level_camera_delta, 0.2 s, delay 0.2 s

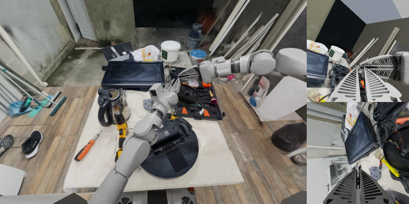R 156 417 554, -77 50 39, 45 87 -22, 7. L 126 424 518, 45 0 89, 77 -50 -39, 15. Base. Head 0 49. Camera 650, 1 75 66, 100 -1 0

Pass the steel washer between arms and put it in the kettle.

R500500500500500500499 L506499512500500500501 E500500
